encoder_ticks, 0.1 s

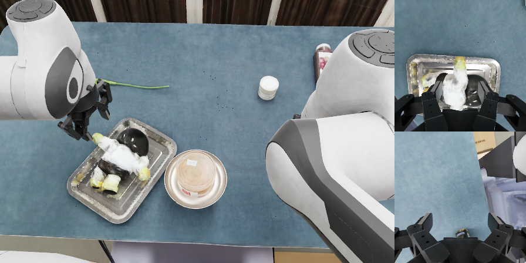R joints 15 -46 2 -169 2 122 71, 271 -162 221, -1 0 -100, -99 16 1, 85. L joints 4 -17 0 -161 -2 144 -105, 365 277 144, 0 -2 -100, 92 -39 1, 55. Camera 3 -3 811, 49 6 -87, 12 -99 0
2223,1524,2070,129,2072,3437,2850,85,2096,1853,2051,216,2024,3683,850,55

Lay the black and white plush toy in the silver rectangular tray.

2223,1524,2070,129,2072,3437,2850,85,2105,1842,2044,212,2033,3680,842,55
